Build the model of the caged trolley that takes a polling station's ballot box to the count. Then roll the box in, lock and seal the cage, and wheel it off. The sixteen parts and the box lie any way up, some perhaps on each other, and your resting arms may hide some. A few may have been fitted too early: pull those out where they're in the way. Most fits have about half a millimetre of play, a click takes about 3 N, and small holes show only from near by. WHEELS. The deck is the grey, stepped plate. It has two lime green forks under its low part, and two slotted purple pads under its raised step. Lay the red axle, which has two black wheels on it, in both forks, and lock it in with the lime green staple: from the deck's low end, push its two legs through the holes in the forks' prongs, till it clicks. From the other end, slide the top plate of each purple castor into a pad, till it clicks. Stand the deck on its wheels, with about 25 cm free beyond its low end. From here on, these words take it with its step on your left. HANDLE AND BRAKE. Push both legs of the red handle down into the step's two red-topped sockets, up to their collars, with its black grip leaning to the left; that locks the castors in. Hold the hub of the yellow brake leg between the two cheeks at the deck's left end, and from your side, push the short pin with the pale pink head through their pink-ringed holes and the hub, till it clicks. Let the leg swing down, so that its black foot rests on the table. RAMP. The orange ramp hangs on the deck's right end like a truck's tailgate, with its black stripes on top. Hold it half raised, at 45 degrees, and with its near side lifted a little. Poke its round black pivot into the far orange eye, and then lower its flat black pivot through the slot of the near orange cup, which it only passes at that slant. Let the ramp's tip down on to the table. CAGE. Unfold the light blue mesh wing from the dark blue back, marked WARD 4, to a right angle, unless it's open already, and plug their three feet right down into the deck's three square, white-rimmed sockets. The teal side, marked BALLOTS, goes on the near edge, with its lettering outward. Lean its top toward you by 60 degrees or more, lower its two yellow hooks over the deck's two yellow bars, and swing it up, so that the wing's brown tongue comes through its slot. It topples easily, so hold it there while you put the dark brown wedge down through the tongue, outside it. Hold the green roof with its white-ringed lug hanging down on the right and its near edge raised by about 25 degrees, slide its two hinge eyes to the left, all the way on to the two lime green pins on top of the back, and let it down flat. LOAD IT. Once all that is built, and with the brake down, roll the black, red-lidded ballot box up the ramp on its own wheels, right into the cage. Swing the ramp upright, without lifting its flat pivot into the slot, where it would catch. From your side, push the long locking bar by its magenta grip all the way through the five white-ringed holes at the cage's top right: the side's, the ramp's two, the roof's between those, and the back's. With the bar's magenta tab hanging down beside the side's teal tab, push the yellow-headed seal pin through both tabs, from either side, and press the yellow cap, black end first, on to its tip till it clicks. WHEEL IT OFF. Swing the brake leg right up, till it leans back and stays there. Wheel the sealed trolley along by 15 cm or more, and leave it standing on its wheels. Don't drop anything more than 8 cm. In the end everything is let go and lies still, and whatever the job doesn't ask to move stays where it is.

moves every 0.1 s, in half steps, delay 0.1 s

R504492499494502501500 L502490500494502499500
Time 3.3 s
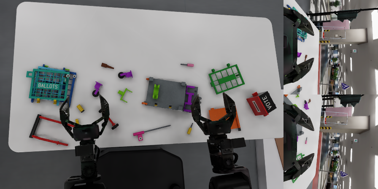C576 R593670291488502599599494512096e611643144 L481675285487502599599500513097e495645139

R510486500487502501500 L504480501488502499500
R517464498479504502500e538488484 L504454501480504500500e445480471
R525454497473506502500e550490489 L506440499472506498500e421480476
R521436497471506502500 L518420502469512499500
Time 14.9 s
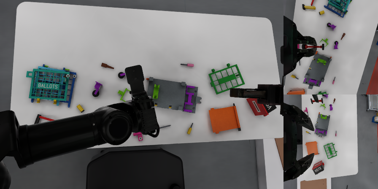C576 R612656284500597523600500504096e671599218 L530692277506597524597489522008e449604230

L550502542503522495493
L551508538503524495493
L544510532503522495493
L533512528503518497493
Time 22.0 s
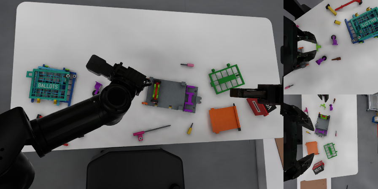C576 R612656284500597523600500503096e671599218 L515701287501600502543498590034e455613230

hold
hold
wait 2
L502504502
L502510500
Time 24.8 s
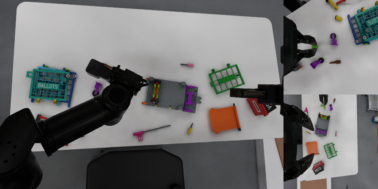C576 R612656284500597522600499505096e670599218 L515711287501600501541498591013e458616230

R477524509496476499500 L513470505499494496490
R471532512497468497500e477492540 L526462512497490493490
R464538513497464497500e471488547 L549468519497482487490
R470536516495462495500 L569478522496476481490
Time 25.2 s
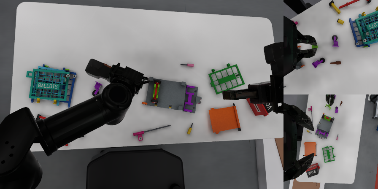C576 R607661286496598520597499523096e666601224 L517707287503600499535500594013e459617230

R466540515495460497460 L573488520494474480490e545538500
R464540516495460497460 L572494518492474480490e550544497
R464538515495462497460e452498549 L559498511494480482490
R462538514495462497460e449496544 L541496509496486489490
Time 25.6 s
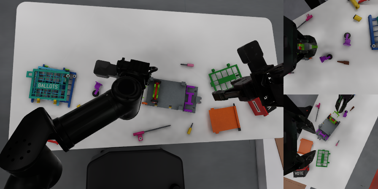C576 R599671289493599515585498553060e656601234 L531705290518598496518501598013e467622231

R468534515497460497475 L523494507499492494490
R462536514494460499485 L513494507
R464532515497460497495 L503496505e508512493
R462534514497456495500 L503496505e508512493
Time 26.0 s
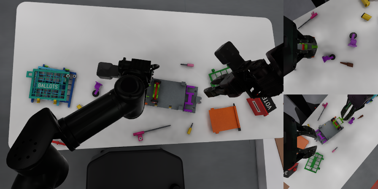C576 R594678292492599510570498571037e649599241 L533705291520598496514501599013e469624231

R459538509495454495500e466462531 L508496500
R457540509495454495500e464450533 L505494503
R469538511497456493500 L503494505
R480534508497462493500 L502496502
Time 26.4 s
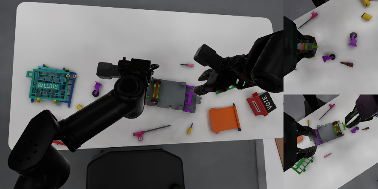C576 R585686295491600505543499590037e642592247 L534705291521598496514501599013e469625230

R487526503497474495500
R489522504497480495500
R490520506498482498500
R488516506498484498500
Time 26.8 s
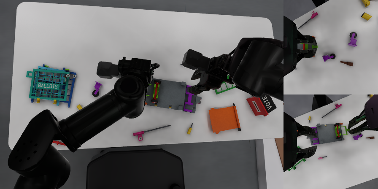C576 R582690296493600502527500596037e637588250 L534705291521598496514501599013e469625230

R493514505498488498500
R489512504498488498500
R491512502498488498500
R491512504498488500500
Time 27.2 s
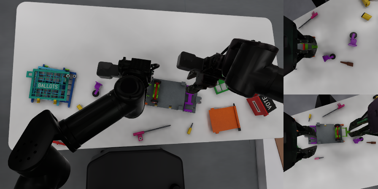C576 R580693297494600500518501598037e634588252 L534705291521598496514501599013e469625230

R493510505498490500500
R500506502
hold
hold
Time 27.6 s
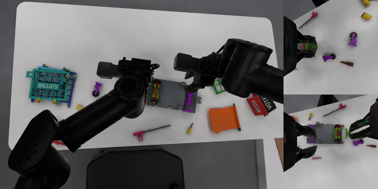C576 R579694297494600499514502599037e632588252 L534705291521598496514501599013e469625230

hold
R500508502
R500514502
R498522500
R498524498
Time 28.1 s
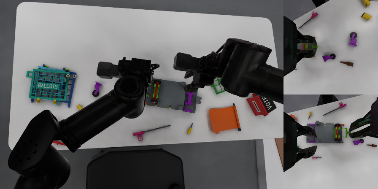C576 R579696298494600499514501599037e631588252 L534705291521598496514501599013e469625230

R498522498
R500520498
R498516498
R498516498
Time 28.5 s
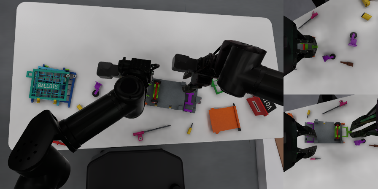C576 R579699298494600499514502599037e630590252 L534705291521598496514501599014e469625230

R498516498
R501516496
R501512496500500498463
R498506498500500498463
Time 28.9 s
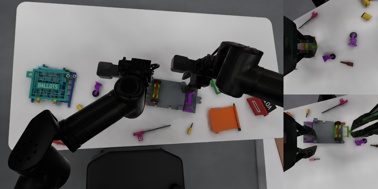C576 R579701298494600499514501599028e630591252 L534705291521598496514501599014e469625230

R498504498500500500473
R502500498500500500485
R502500498500500500485
R502500498500500500485
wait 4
L504500499
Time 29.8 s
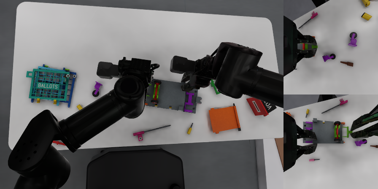C576 R578701298494600499514501599016e630591252 L534705291521598496514501599014e470625230

L511498498500500502490
L513498497499500504490
L511498496
L506498501
L506498501
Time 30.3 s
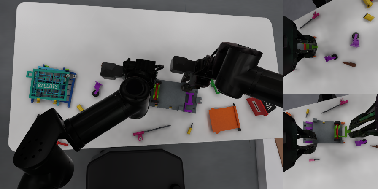C576 R578701298494600499514501599016e630591252 L537705290519598495514502599014e471625231

L510496502
L512496501
L515496499
L516496500
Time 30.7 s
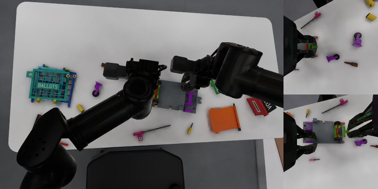C576 R579701298494600499514501599016e630591252 L539704290519598496514502599013e473625231

L517496498
L515496499
L508498500
L510498500
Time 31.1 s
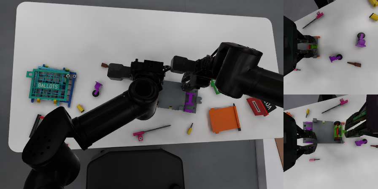C576 R579701298494600499514501599016e630591252 L542703289519598496514502599014e475625232

L511496498
L510496500
L508498500
L506498499
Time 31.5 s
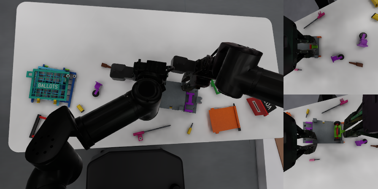C576 R579701298495600499514501599016e630591252 L544703289519598496514502599014e476625232

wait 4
L502500500
L500500500
L500500500500500500516
L500500500500500500516
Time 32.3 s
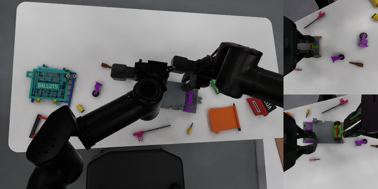C576 R579701298495600499514501599016e630591252 L544703289519598496514502599014e477625233

L500500500500500500514
L495502503500500500506
L495502503
L495502503
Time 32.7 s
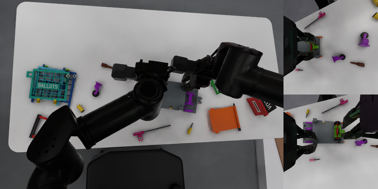C576 R579701298495600499514501599016e630591252 L545703289519598495515502599028e477625233

L496500501
hold
L498490502
L498480502
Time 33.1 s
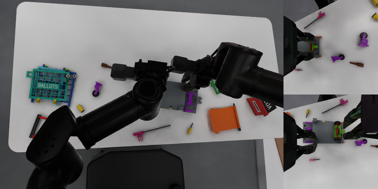C576 R579701298494600499514501599016e630591252 L544703289519598495514502599028e476625233

L491464504500498498500
L486454507501496496500
L477464513503492488500
L470478516502490480500
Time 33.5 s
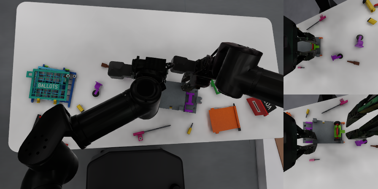C576 R579701298494600499514501599016e630591252 L542695291523597497512500599028e471624231

R500490500 L458500515502484474512
R500480500 L457512517503480468512
R502466502502508500490 L453520516502478466510
R501460504502516500490 L451520516502478466500e476552423
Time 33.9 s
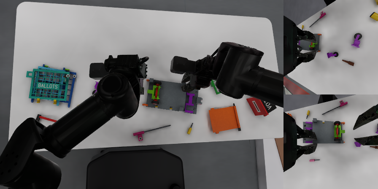C576 R579698297495600499516502599016e630591252 L534695295544590503500497600039e462628222

R495464503502524500490 L447520517502478466500e490554424
R492470500502532500490 L452524512500478463500
R491478494502538500490 L449524517502478466500
R489484493502538502490 L445522518501476467500e511534451
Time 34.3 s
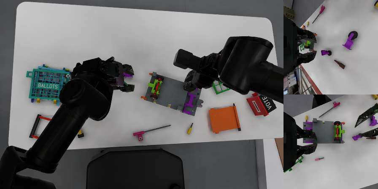C576 R579693296495600501533501594016e631591252 L526697299561578512487496599040e460635211

R486486491499538504490 L447522517501478469500e526536459
R486488489500540502490 L458522513499480467500
R484488488500540502490e487534493 L465518511499484475500
R483490486497542505490e493524494 L474514508500488484500
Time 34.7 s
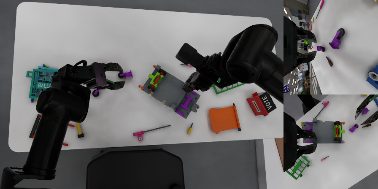C576 R577690294496600503557500582016e629600250 L517700303574563522473499596040e462640205

R495490495500542500490 L491506502500494492500e532520493
R495494493500542500490 L496506499e538522494
R493498486500540502490 L506498499
R501500486500540500490e537494490
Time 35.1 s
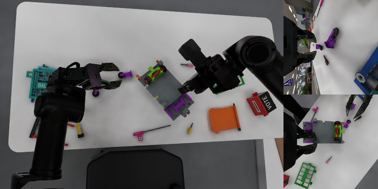C576 R573687292495600504581502558016e631604248 L514701304576559525469500595040e467643203

R502502482498538498490e538496488 L503502497
R501498486501536496490 L503504497e531514499
R495498485500538498490 L503502497e535514500
R493500478498538500490 L504498501
